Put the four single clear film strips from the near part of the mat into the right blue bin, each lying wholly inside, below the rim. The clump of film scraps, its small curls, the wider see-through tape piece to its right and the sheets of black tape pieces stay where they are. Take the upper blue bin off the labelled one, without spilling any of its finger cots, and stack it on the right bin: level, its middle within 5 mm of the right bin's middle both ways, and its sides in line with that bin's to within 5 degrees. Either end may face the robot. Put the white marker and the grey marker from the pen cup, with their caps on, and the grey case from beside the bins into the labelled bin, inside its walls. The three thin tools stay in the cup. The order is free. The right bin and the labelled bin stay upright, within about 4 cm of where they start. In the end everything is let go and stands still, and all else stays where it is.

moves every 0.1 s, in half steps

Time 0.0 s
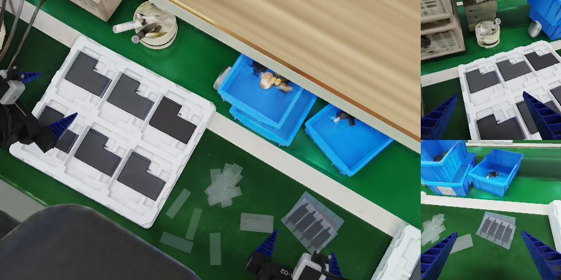C580 R541735245531558575591503460104e495673137 L431736315561558554567499425104e351655239

R496504501486502507460
R491510501471506514460
R489504509462508518460
R485508510453508524466e571604604
R475506514449504524478e603606636
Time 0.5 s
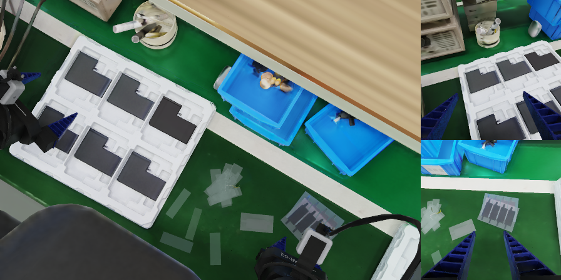C580 R538740244524583550589503454043e504686152 L431736315561558554567499425104e351655239

R472508511444500525491e608592664
R453514509442492524500e737528653
R440518511442484521500e811446660
R430528488445462507500e749424657
R419532479451448499500e639438657
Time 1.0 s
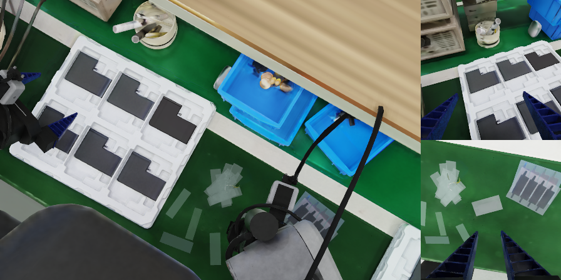C580 R520744246502599512595502468038e546690185 L431736315561558554567499425104e351655239

R414536485471444495500
R395540490484446501500
R421544485491464501500e482504550
R450546482496482501500e499494532
R483528489497492499500
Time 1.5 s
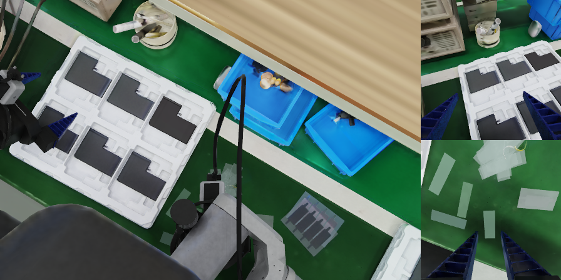C580 R502754242500600500600500500038e547688203 L431736315561558554567499425104e351655239

R496510493
hold
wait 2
R500504500
R502510499
R502510499e518482517
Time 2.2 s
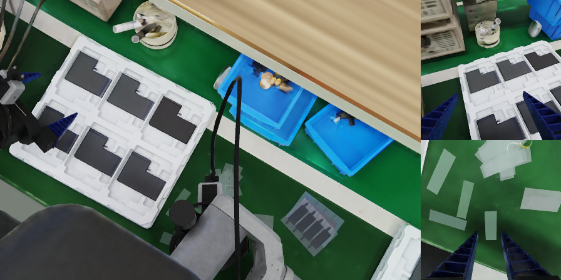C580 R501756242500600500600500501038e548688203 L431736315561558554567499425104e351655239

R503512498e523478521
R506510501
R503510498
R502508499
R502508499e515482519
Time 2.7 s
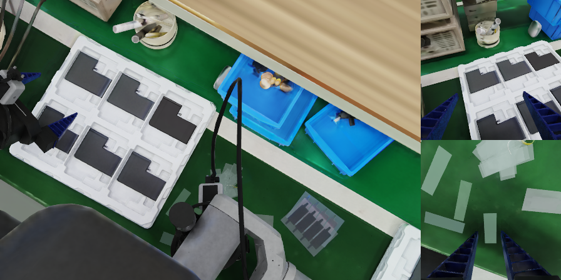C580 R502758242500600500600500501038e550685205 L431736315561558554567499425104e351655239

R502508499e517478522
R506506501
R502506499
R502504499
R502504499e509488513
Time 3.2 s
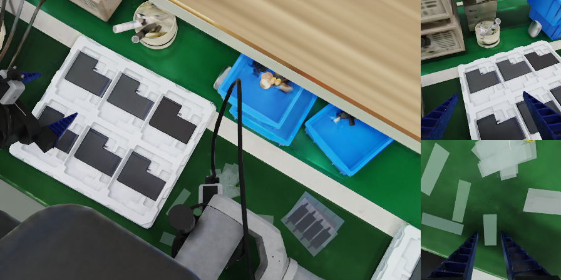C580 R502759242500600500600500501038e553683208 L431736315561558554567499425104e351655239

R500506500e511484517
R503506501
R502506499
R502504499
R502504499
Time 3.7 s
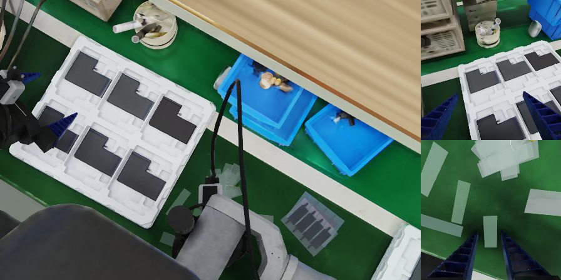C580 R502760242500600500600500501038e554681210 L431736315561558554567499425104e351655239

R502506499e507490510
R502506499e506490513
R500500500
hold
hold
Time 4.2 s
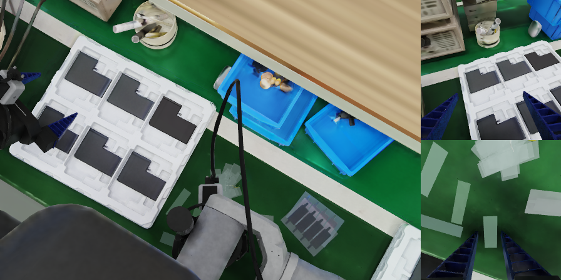C580 R502760242500600500600500501038e554680212 L431736315561558554567499425104e351655239

hold
R502500499500500500469
R502500499500500500469
R500500500500500500482
R499500498500500500489
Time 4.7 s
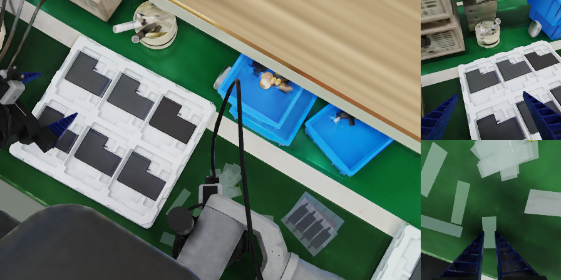C580 R502760242500600500600500501019e554679212 L431736315561558554567499425104e351655239

R500488500500500500489
R502476503500500500489
R509458511
R516448513e523466521
R512466511e517472518
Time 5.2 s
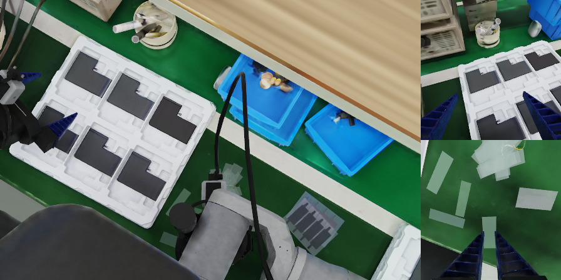C580 R504753243500600500600500501019e557676214 L431736315561558554567499425104e351655239

R505488508
hold
hold
R516486513504502499490
R531472530508506497490
R562458558519518492490
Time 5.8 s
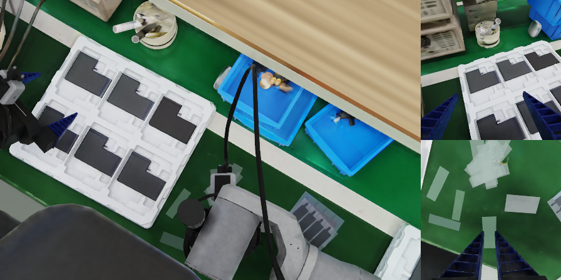C580 R507750246501600503600499499019e560673214 L431736315561558554567499425104e351655239

R582452573528526489490
R593458580538532485490
R590466579542534484490e530472469
R589472573542536484490e521482470
R589474571542536484490
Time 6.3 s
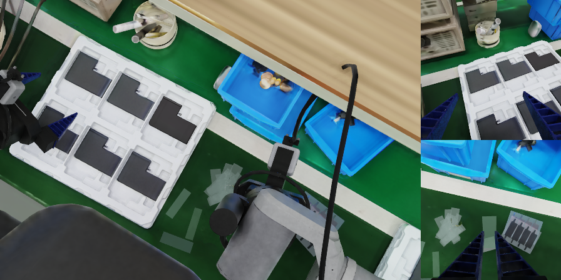C580 R532739268522591536593491464019e567665208 L431736315561558554567499425104e351655239

R589476571541536485490
R593476573541536485490
R603482573536532486490
R611490571530528487490
R612508568522524490490e489520490
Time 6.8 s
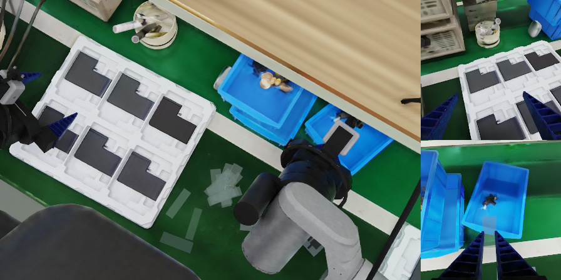C580 R558734288545572554579497438019e567667204 L431736315561558554567499425104e351655239

R603528562517518493490e482528495
R572560544509512496490
R547578529503506498490
R524578515
R520568508
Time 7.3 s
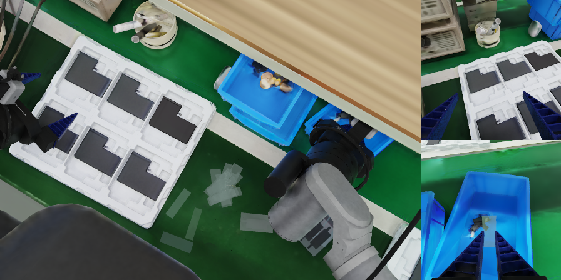C580 R571747298550567555574500433019e563673205 L431736315561558554567499425104e351655239

R509538503499502498514
R504514499499502498513
R500502500500500500510
hold
hold
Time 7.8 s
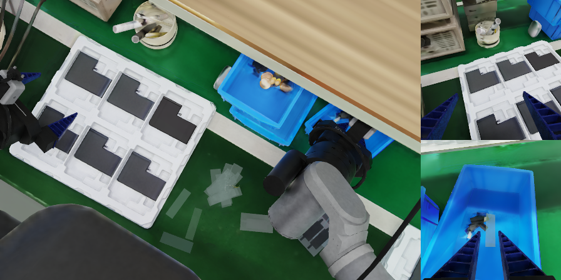C580 R572752298550567555574500433031e561675206 L431736315561558554567499425104e351655239

hold
hold
hold
R493478490
R486458483
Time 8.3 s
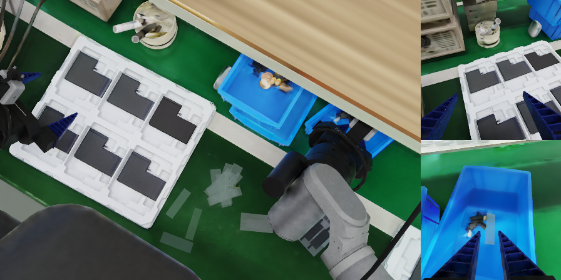C580 R572751297550567555574500433031e561675205 L431736315561558554567499425104e351655239

R461436466496500505500
R438424450489500509500
R409446445480496518500
R389474444473496525500
R380496445469490525500e482520519
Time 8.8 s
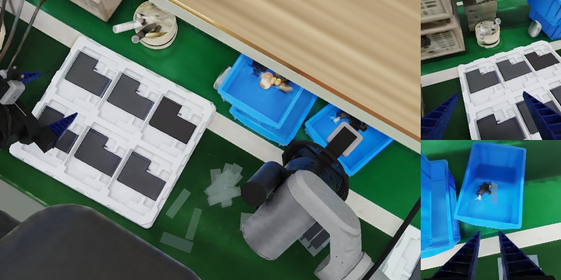C580 R551739282539582542575498434031e564671205 L431736315561558554567499425104e351655239

R378506449469484523500e474526522
R378518446471480521500
R381522446470476520500
R382522448469474518500
R381522449470474517500
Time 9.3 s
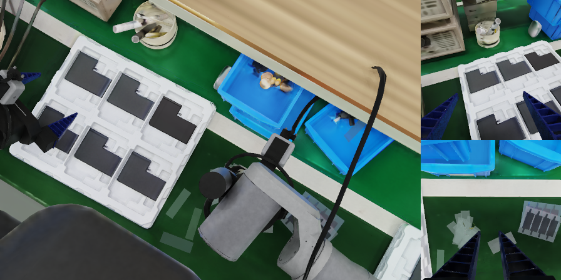C580 R523744269518596524586497449031e558676211 L431736315561558554567499425104e351655239

R382524448470474517500
R384526447470474517500e463504553
R403534454475480514500e467500548
R420540462481484510500
R446546469487490506500
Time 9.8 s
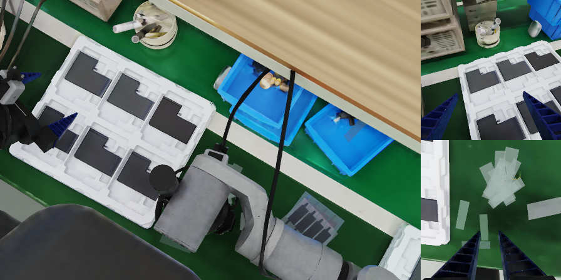C580 R496751257502600502594499467031e548680222 L431736315561558554567499425104e351655239

R467548479494496502500
R488530489e494500506
R495510496e504492509
R502500503
hold
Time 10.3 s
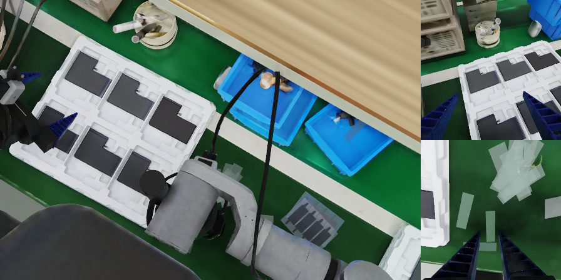C580 R491757254500600500595499469031e545681223 L431736315561558554567499425104e351655239

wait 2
R504504502501502502500
R505508504501506502500
R506510501500506500500
R503510501
R500508500e505490508
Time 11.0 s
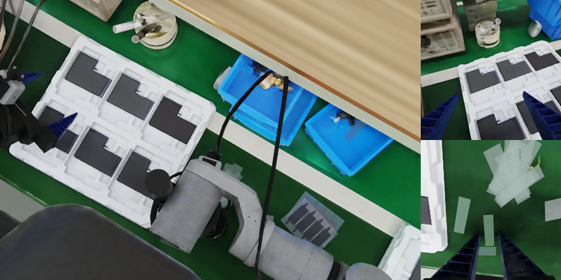C580 R492759254500600500594500466031e546681222 L431736315561558554567499425104e351655239

R500506500e505488511
R503504501
R502506499
R500506500
R500506500
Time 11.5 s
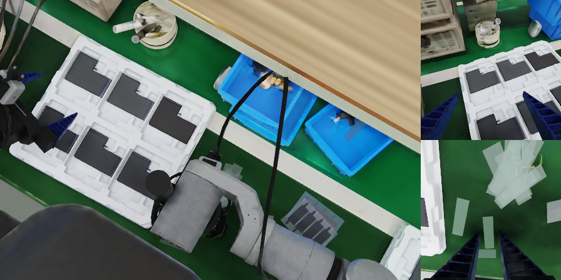C580 R492760254500600500594500466031e546680223 L431736315561558554567499425104e351655239

R500504500
R500500500
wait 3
R500500500500500500476
R500498500500500500476
R500498500500500500487
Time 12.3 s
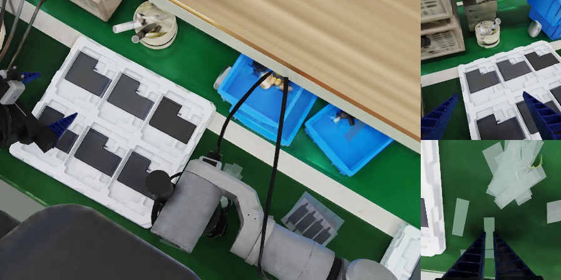C580 R493760254500600500594500466014e546680223 L431736315561558554567499425104e351655239

R500500500500500500494
R501488502500500500494
R502476503500500500494
R508458509
R515448512
